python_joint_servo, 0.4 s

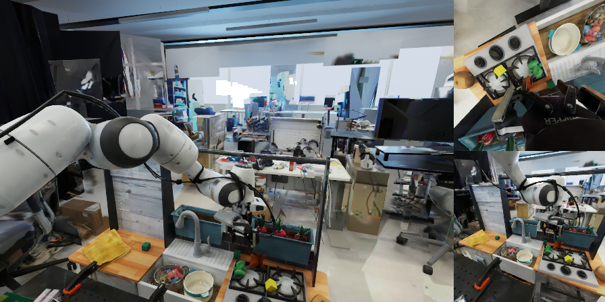R joints -9 61 -16 -77 19 135 -13, 677 -258 243, -1 0 -100, 29 96 0, 82. Camera -38 -477 840, 90 36 -26, 37 -93 0
arm.servo_j([-0.151, 1.060, -0.279, -1.340, 0.336, 2.359, -0.234])
arm.gripper.move(0.082)

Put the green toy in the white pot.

arm.servo_j([-0.167, 1.138, -0.265, -1.322, 0.357, 2.419, -0.261])
